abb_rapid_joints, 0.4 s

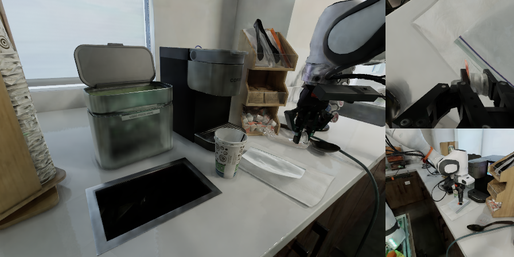R joints 8 -1 -16 -137 -1 137 24, 482 -64 94, -1 0 -100, 52 85 0, 25. Camera 265 497 340, 74 -53 -41, -57 -82 5
MoveAbsJ [8.4,-1.1,-16.3,-137.5,-0.9,136.6,23.6], vmax, fine, tool0;
g_MoveTo 25.4;

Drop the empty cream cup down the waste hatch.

MoveAbsJ [13.5,-4.1,-10.1,-130.1,-1.4,126.2,35.3], vmax, fine, tool0;
g_MoveTo 24.9;
